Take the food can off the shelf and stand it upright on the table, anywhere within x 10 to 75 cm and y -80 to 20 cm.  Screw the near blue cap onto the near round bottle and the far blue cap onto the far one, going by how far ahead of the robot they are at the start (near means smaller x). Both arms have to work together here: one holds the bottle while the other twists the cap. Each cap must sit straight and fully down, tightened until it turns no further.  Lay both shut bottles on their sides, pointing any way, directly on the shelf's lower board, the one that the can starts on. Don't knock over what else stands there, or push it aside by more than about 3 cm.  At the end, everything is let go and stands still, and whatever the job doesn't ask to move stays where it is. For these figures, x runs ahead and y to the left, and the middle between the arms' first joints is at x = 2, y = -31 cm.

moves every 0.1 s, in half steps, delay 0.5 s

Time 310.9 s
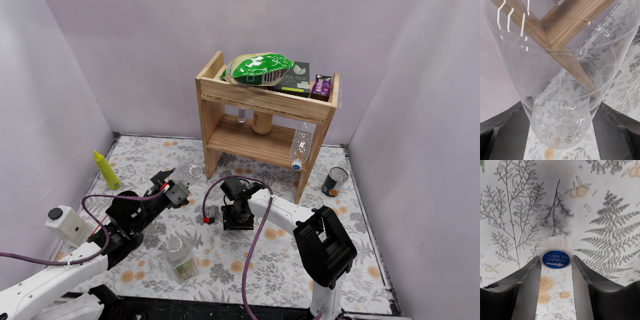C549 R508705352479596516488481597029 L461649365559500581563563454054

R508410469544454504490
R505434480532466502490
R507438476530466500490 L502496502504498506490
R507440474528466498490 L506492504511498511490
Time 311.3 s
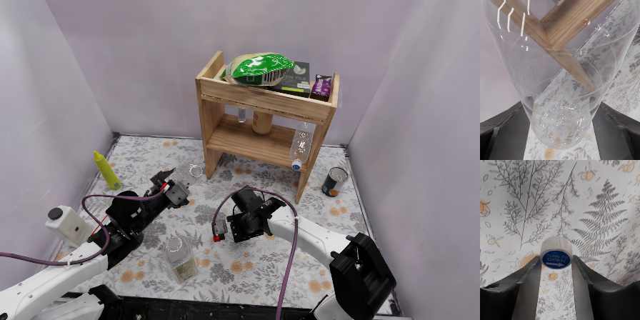C549 R512693345469590530466460585029 L461649365559500581563563454054

R509450473524470497490 L508492504511496513490
R506436470528470498490 L526490505515500519490
R504430470528470498490 L542490504517502525490
R502434472526470499490 L546490503520504527490
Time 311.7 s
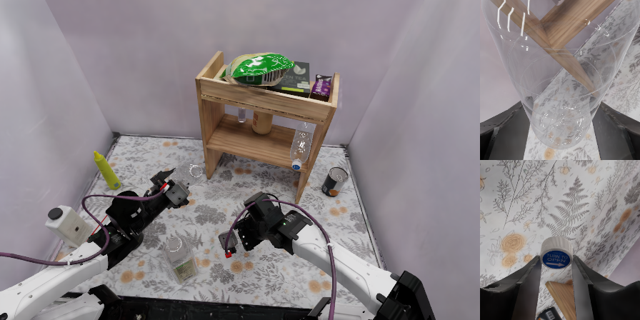C549 R513681342461583539456446572029 L461649365559500581563563454054

R503422476528472500490 L550490501520504529490
R499408478530472502490 L548490501520504529490
R493396480532470504490 L550490501520504529490
R489384481534470506490 L550492501520504527490
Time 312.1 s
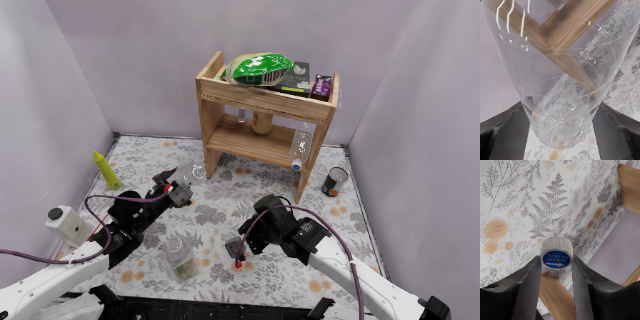C549 R515672338455578544448438558029 L465647364561499579558568455054

R487384479535472508490 L548494501518504527490
R487394479530474506490 L542496504517502525490
R489394479531476508490 L540492504517502523490
R489394481529476508490 L538496502515502523490
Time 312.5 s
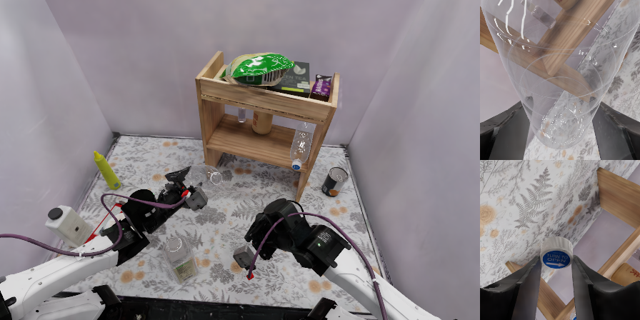C549 R517662335451573548442432545029 L475646363566500575547577458054

R489406483527480509490 L532498502513502519490
R489412485524480507490 L532498500511502517490
R489424487520482505490 L528502500509500516490
R489434489518484505490 L526504501507500516490
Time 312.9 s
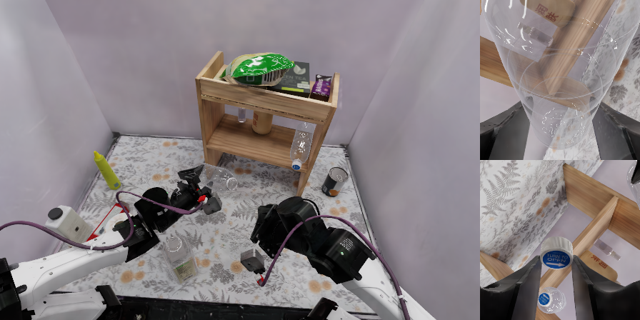C549 R516648332445565552439426529029 L483644363570501572538584461054

R489438491516486505490 L514508503505498514490
R490448495514490505490 L506510504503498512490
R492452494512492507490 L498516504501496510490
R492452496512492507490 L498518504501496510490
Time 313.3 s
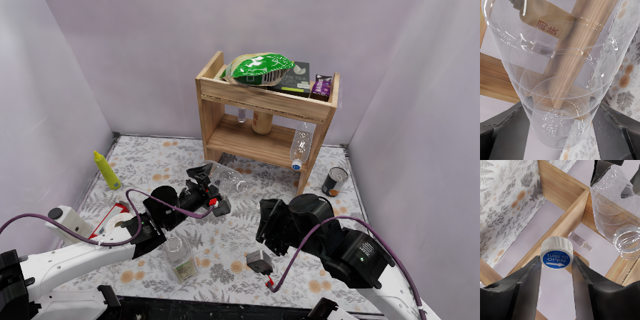C549 R516637331440559554439423517029 L489642362572501569532588465054

R492454494512492507490 L498518504499496510490
R492454496512492507490 L498518504499496510490
R492452496513494509490 L498518504498496508490
R492456496513494509490 L500512502498498506490
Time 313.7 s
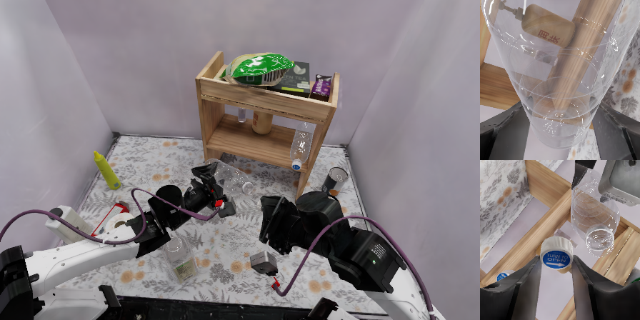C549 R516631330438556555439421511029 L491641362573501569530589467054

R492462498510494507490 L500508500
R492466498508494508490
R492468498508494508490
R494468498508496508490
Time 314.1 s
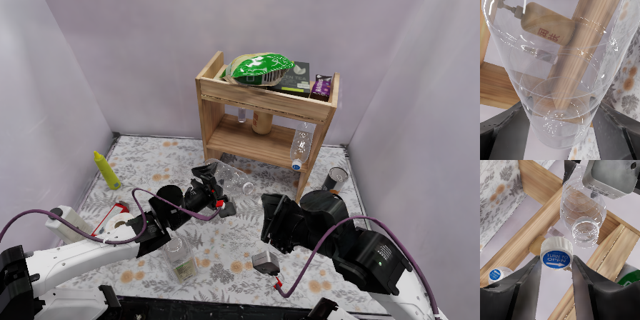C549 R516628329436554555439421508029 L491642362572503569528590467054

R494470498508496508490
R494474500506496506490
R494480502506498506490
R494484502504498504490
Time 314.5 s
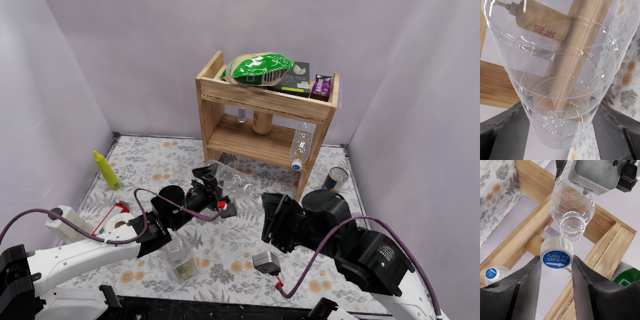C549 R516627329436553555440420506029 L491644363571505570527590467054

R496490502
R498496502
hold
hold
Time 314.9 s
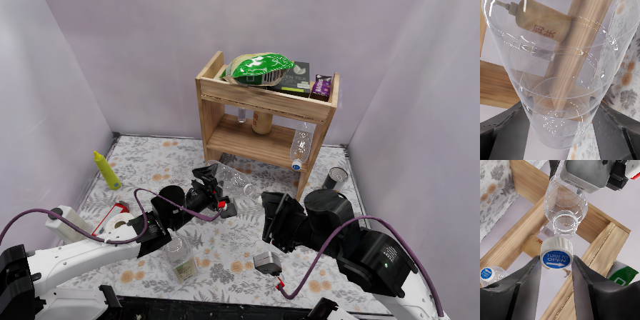C549 R515625328434551555441419504029 L491644363571505570527590467054

hold
hold
hold
R495498512504504502490
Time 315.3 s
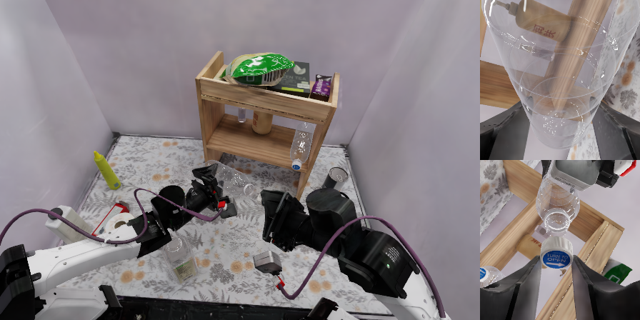C549 R515623328433549555442419502029 L491644363571505570527590467054

R489492525508506504490
R482506535506506502490
R476524539502506498490
R476538535498504496490
R478544531496504494490
R481538527496504494490
R487530521496504496490
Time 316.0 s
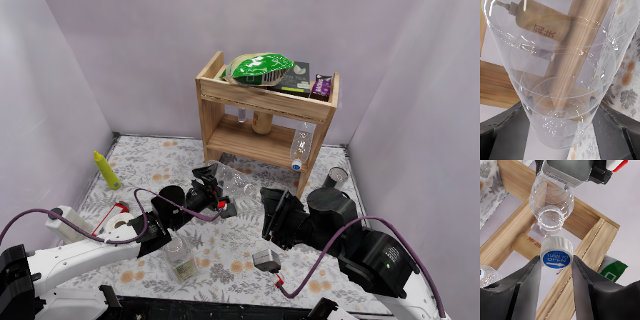C549 R513620330432545557445417499029 L491644363571505570527590467054

R491530517496504496490
R491534515496502494490
R489542517494502494490
R489546517494502492490
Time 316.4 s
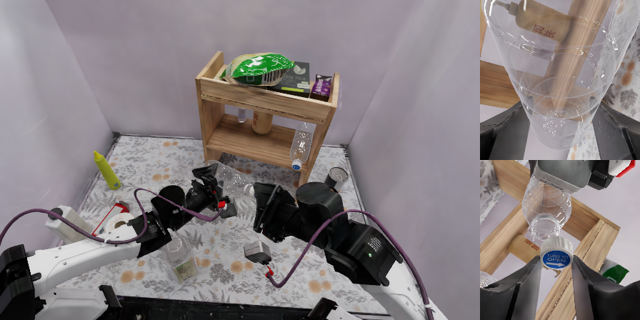C549 R510624335433547557443418501029 L491644363571505570527590467054

R493542514494502492490 L504498498
R495540512494502492490 L506496496
R495538512473516516490 L506496496
R493538512454530539490 L506496496
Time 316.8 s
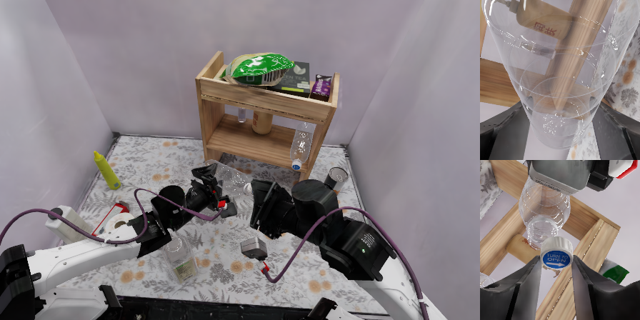C549 R509623336433545558444417500029 L490644363570505571527590467054

R493538512435542560490 L506496496
R493538510426548572490 L506496496
R490540509420550579490 L506496496
R490542509416550581490 L506496496
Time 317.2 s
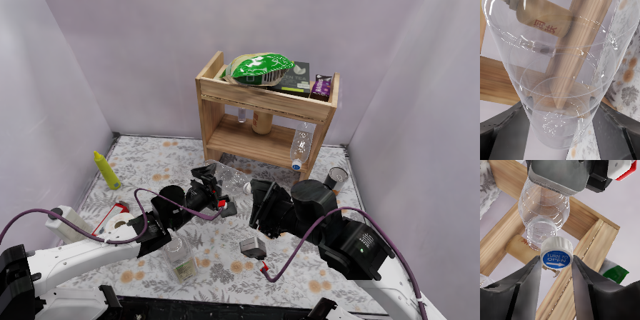C549 R509623336432545559445417500029 L490644363570505572527590467054

R492546506412552581490 L504494498
R494552506410552581490 L498494502
R492552504411550583490 L496494504
R490550503411550583490 L496492504
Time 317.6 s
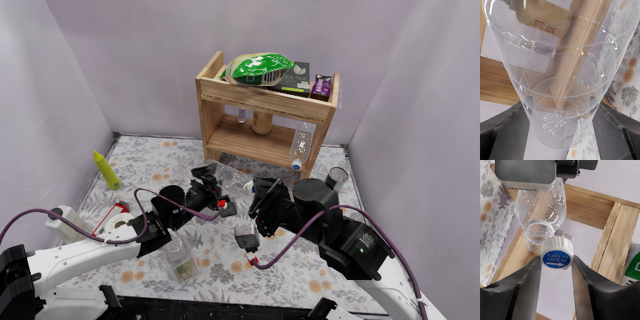C549 R510622337430538561476408530029 L490644363570505571527590467054

R490550503411548583490 L494492504
R490550503411548585490 L496492504
R488552503409548585490 L496494504
R488552501409548585490 L496494504
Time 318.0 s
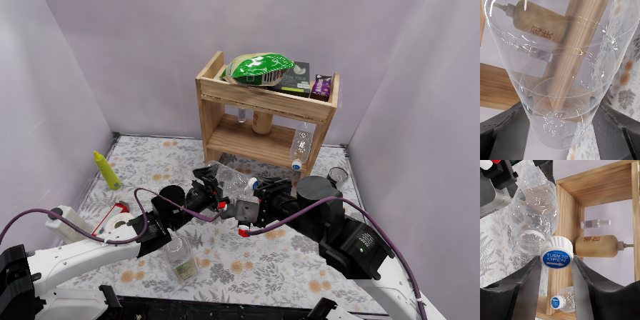C549 R510621338431530566522422558029 L491644362572506569525590466054

R490552503411550583490 L496494502
R494552504411552583490 L496496502
R500552504410552581490 L494496504
R502556504408552581490 L494498504
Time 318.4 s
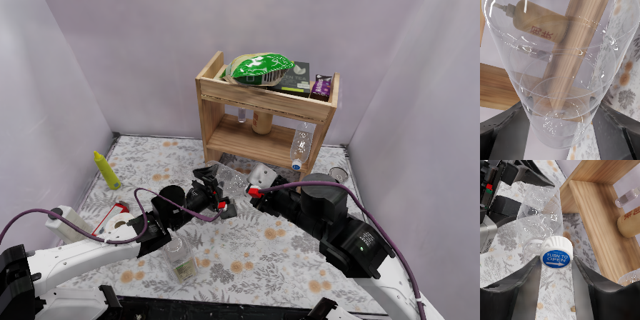C549 R510621338434525571561462570029 L491644362572506569526590466054

R502556500408552581490 L492498506
R500558498408550581490 L492500506
R502560496408550579490 L492502504
R504560498408552579490 L494504504
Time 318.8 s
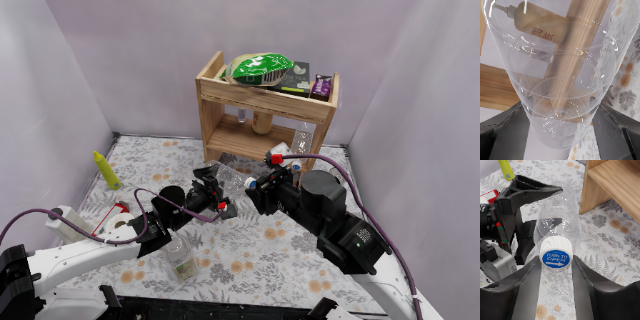C549 R509622339440524576580522556029 L492643362573505568526591466054

R502562496406550579490 L494504504
R498562492406548581490 L494504504
R495560490407546583490 L494504504
R493560488409546583490 L494504504
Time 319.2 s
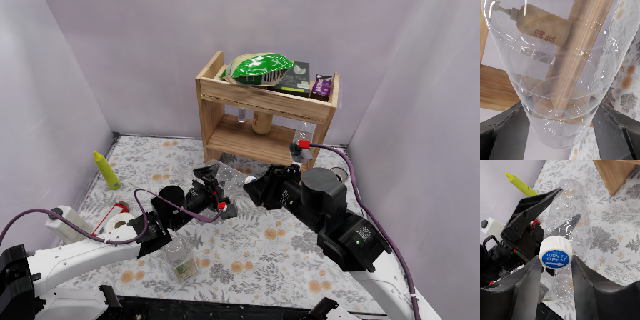C549 R509622340446526580572563528029 L492643362573504568527591467054

R495560490408546581490 L496504502
R495558490408548581490 L496506502
R495554490429534558490 L498508502
R495550490450522537490 L498510500
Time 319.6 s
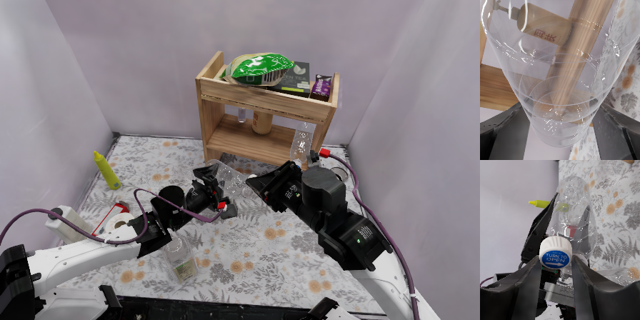C549 R510622340453533582542590488029 L491643362572504569527591467054

R493546490467508516490 L500510500
R491544490478502505490 L502510498
R491542490482498501490 L502510498
R491542490486498499490 L502510498
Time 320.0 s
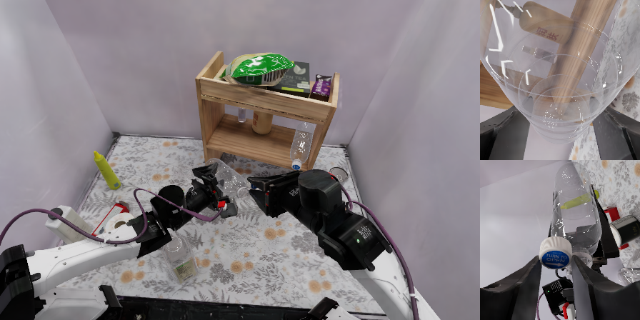C549 R510624340455542579499588452029 L491642362572503570528590467054

R491538490488496497490 L502510498
R496526492492498496490 L504510498
R500512496 L506508496
R500510496 L506506496
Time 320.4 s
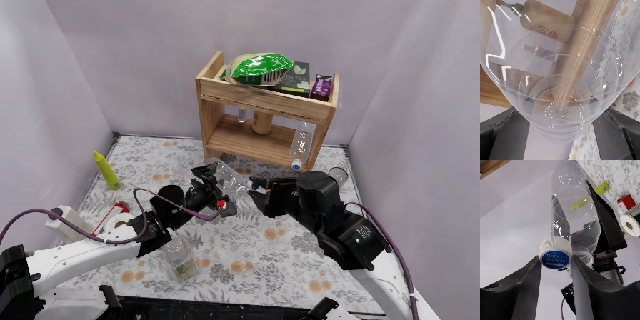C549 R510625340455545577489583445029 L490642363571503570528590468054

R500508498 L504506496
R500506500 L504506496
L504506496
R500492504 L504506496
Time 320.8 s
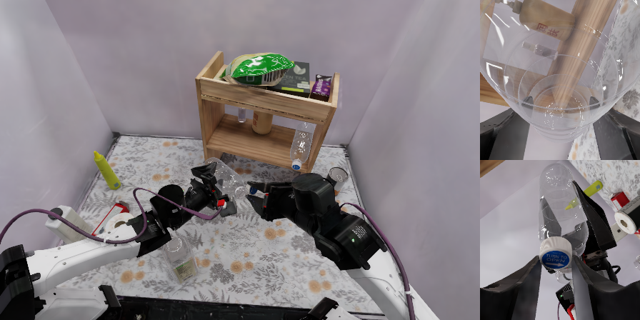C549 R509629339455548575489580441029 L490642363571504571528590467054

R500490504 L504506496
R500490504 L504506496
R500490504 L504506496
R500490504 L504506498
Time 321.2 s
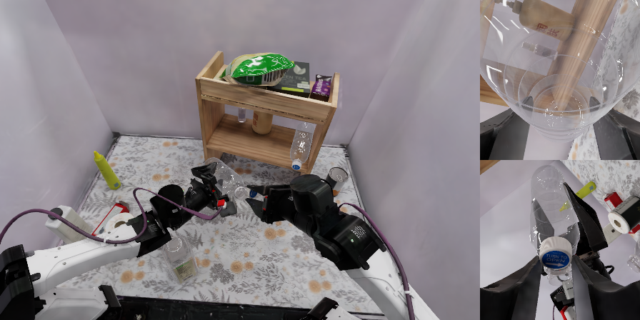C549 R509631338455551573491579439029 L490642363571504571528590467054

R500490506 L504506498
R500490504 L502506498
R500490504 L502506498
R500490502 L502504498
R500490502 L502504498
R500492502 L500504500
R500492502 L500506500
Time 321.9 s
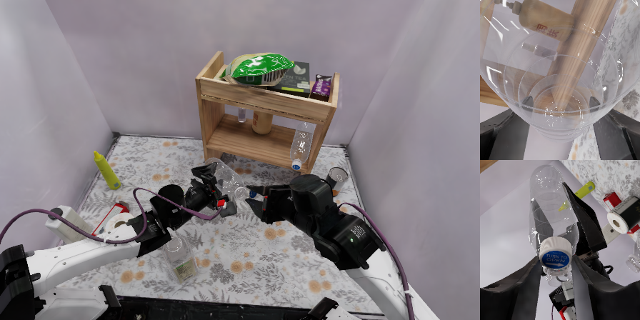C549 R509631338455551573492579439029 L490642363571504570528590467054

R500494502 L498504500
R500494500 L500504500
R500494500 L498504500
R502496500 L500504500
L500504500
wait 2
R508500492498498498490
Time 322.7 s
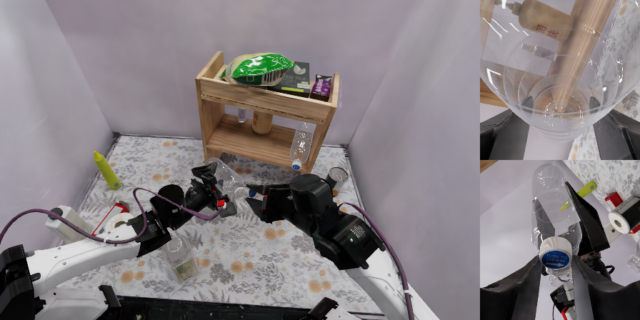C549 R509630338455550574491579440029 L490643363571504570528590467054

R513502481496498496490
R528494470496500496490
R542488462494504496490
R541474452498502498490
R535468448500500500490
R524486463517486475490
R515506477533474450490
R507520488548462427490 L498510504490502493490
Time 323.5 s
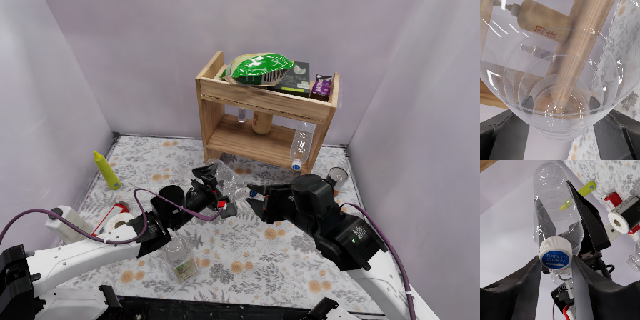C549 R510629336455550574491580440029 L491643362572504570527590467054

R506522494557456415490 L498522504479504485490
R504516498565452410490 L495542512467504478490
R504514502569452410490 L487556521456502472490
R504508502571450410490 L483566527450500469490
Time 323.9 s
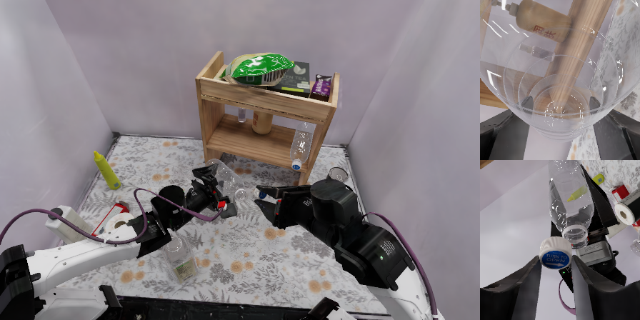C549 R514622330453544576501587450029 L491643362572505570527590466054

R504506502571450410490 L484568529446500467490
R502510504571450408490 L485568527446502465490
R502508502573448410490 L485564527446502463490
R502504500573448410490 L487564523446502463490
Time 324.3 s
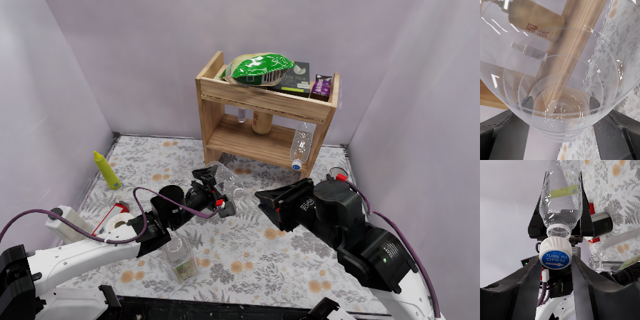C549 R514623330452541578538590476029 L490648363572507569532585458054

R500504500573448410490 L489558523448502461490
R498508502571448410490 L493554522450500459490
R500506502571448410490 L493550522452500459490
R502506502573448410490 L493550522452498459490
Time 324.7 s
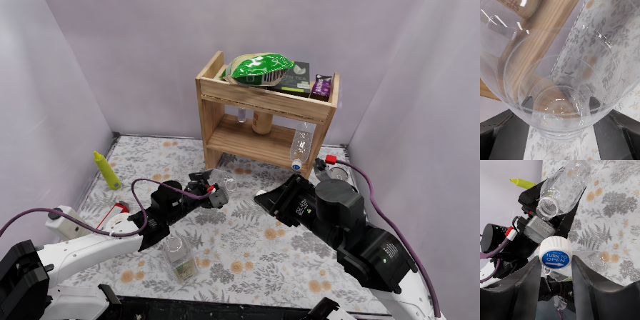C549 R515623330448534578574564521029 L485661369572517567543565437054

R500506500573446410490 L493546522454498459490
R498506500573446410490 L495544522453496457490
R498508502571446410490 L497544522455494456490
R498510502571446410490 L497544522468494462490
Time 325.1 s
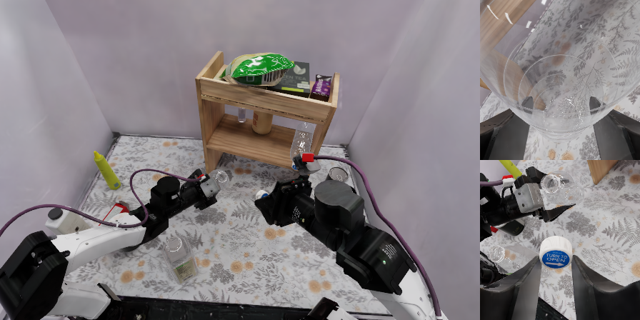C549 R515623330443531576582524552029 L483671372573523564551543426054

R498512500569446410490 L497542524480496469490
R498514498565448414490 L501538518491498478490
R498520496558454419490 L503528514497500484490
R500522494548460429490 L505516510503500486490
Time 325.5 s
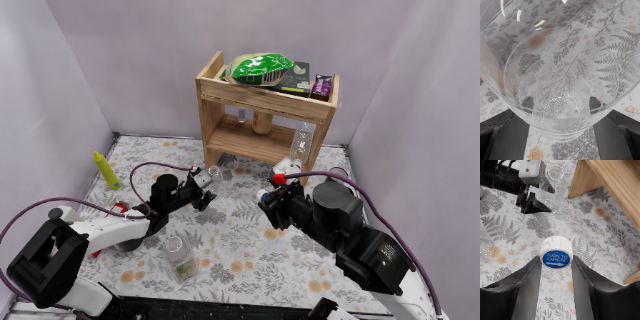C549 R515622330437530571566472570029 L480682376574527561559516421054

R500524494539466440490 L502508508503500490490
R500524494529472450490 L500506508504500492490
R500526494522478459490 L498502506502500492490
R500526494516482465490 L498500506502500494490
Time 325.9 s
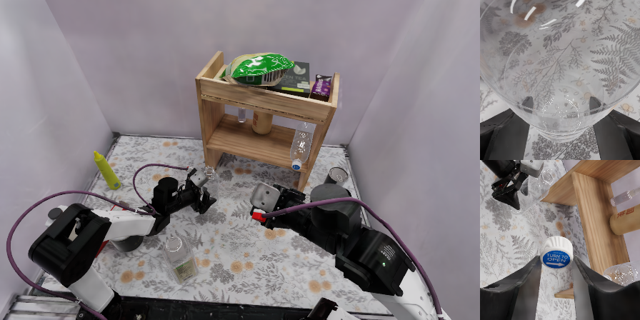C549 R515621331433532567531430564029 L480693377574529560562502422054

R500528494512484469490 L498506504502500494490
R500528494510484469490 L498506506
R500528494510484471490 L498508506500500494490
R500528492505488476490 L498504506
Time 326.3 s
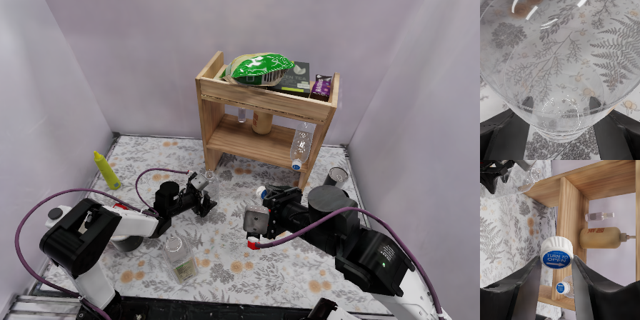C549 R515621331432535564504414551029 L480696377575528560562501422054

R500528492520478459490 L498494506
R502528494535468440490 L498490508502500494490
R502528494550458423490 L498488506502500494490
R502528494557452415490 L498488506
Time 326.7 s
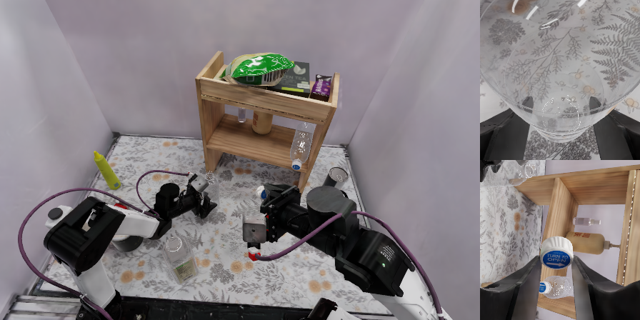C549 R514620331432537563491410543029 L480699377575529560562500422054

R502528494540460434490 L498490508
R502528494521470455490 L498490508
R502528494505482474490 L500492506
R502524492497490486490 L500496502
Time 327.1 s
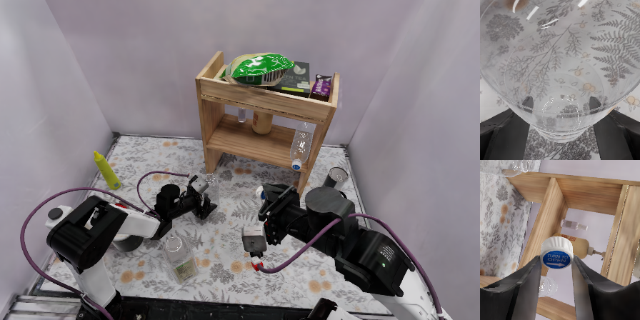C549 R514621331433540562469409526029 L480700377575529559562500422054

R501520490496494492490
R501518490494496494490
R502518494494498494490
R502516496494500496490
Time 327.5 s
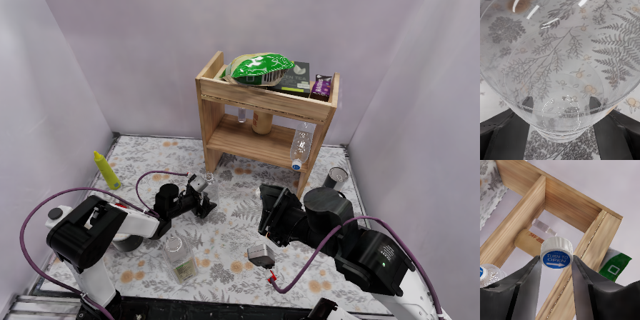C549 R514621331434545559445417502029 L479699377575528560562499422054

R502508498
hold
hold
hold
